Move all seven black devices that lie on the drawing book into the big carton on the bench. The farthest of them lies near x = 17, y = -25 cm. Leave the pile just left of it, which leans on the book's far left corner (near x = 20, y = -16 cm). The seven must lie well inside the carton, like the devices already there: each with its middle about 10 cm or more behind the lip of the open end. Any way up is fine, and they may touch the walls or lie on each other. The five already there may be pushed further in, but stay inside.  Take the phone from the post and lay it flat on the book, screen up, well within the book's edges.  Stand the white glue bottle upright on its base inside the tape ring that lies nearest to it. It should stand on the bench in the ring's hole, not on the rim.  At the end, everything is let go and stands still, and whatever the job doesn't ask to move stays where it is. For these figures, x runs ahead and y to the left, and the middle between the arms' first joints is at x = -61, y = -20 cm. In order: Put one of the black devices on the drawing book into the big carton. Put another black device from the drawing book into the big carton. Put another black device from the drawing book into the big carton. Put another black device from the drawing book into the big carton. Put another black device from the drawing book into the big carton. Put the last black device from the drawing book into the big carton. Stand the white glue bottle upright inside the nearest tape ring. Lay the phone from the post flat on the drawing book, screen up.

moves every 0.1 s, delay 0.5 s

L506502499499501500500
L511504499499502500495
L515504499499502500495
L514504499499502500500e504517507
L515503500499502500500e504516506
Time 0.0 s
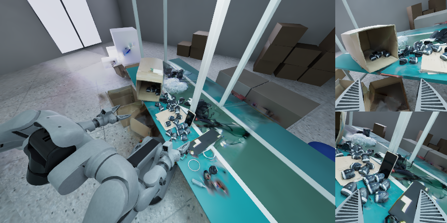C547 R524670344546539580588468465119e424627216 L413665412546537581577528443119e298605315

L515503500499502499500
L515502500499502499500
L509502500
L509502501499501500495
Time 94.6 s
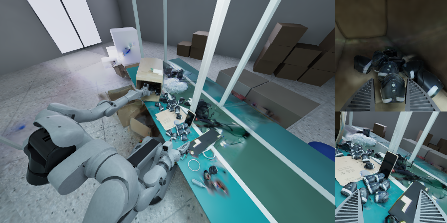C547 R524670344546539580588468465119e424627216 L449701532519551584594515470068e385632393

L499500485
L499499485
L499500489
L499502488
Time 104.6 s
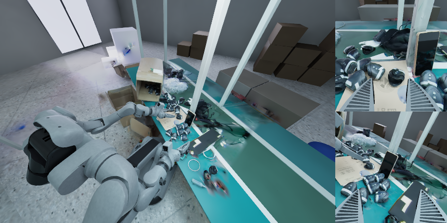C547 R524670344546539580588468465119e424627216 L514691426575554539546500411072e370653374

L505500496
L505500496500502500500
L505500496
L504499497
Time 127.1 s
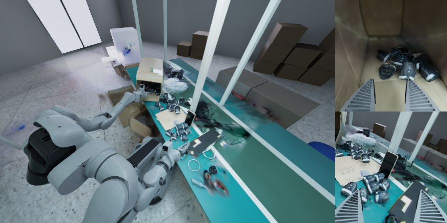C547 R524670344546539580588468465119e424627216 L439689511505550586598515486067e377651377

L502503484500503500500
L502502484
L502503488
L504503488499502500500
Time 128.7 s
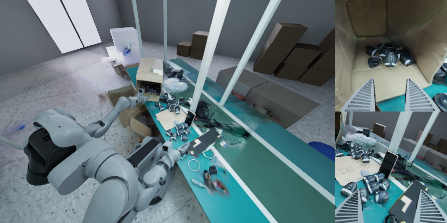C547 R524670344546539580588468465119e424627216 L445688490517550585595515473067e368659365

L511502486499504500500
L510502486499505500500
L510503486499505500500
L509503487499504501500
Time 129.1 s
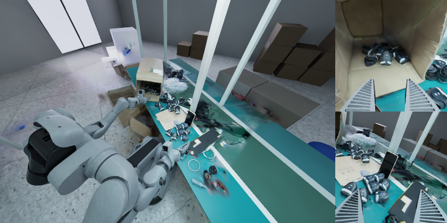C547 R524670344546539580588468465119e424627216 L447688486520550584594514469067e366659364

L508503490499503501500
L509502491499503500500
L512503490499504500500
L513503489499505500500e492496504
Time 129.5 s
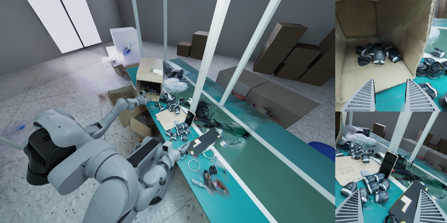C547 R524670344546539580588468465119e424627216 L451688481525550583592514463067e364660362

L512502489499505500500e491495505
L509499493500504500500
L511499492500505500500
L514500490499505500500
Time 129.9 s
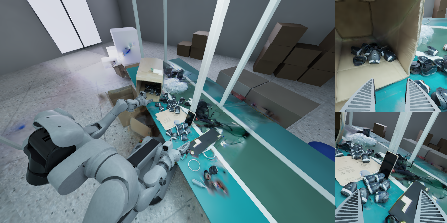C547 R524670344546539580588468465119e424627216 L454688478528551581590514460067e364660362

L513500490499505500500
L510500493500504499500
L509500494500503500500
L512501492499504500500
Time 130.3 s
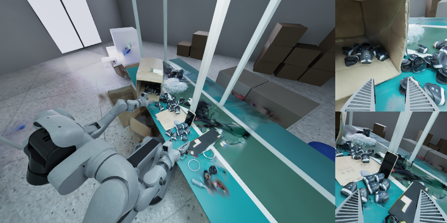C547 R524670344546539580588468465119e424627216 L459689473534552579587514453067e361659363

L514500491499505500500
L513500491499505500500
L513500490499505500500
L513500491500505500500
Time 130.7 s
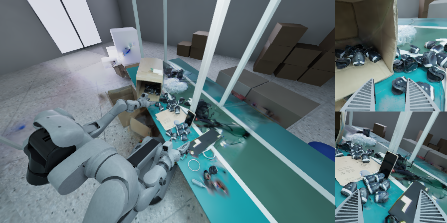C547 R524670344546539580588468465119e424627216 L464688470538552576585513448067e360658364

L514501491500505500500e495494507
L513499492500505499500
L507498497
L509500495499503500505
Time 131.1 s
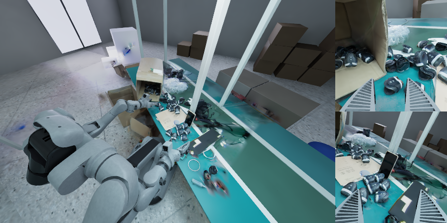C547 R524670344546539580588468465119e424627216 L468689467543553573581512443067e360657365

L513500492499504500505
L513500491499505500500
L512501491499505500500
L512501492500505500500
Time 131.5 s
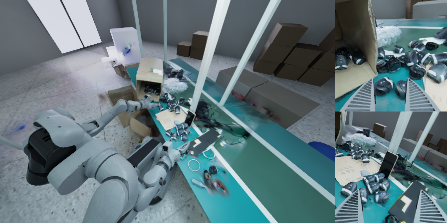C547 R524670344546539580588468465119e424627216 L473689464548553570578512438067e359656367

L513501491500505500500
L512500493499504500500
L513499493499504500500
L510500494500503500500
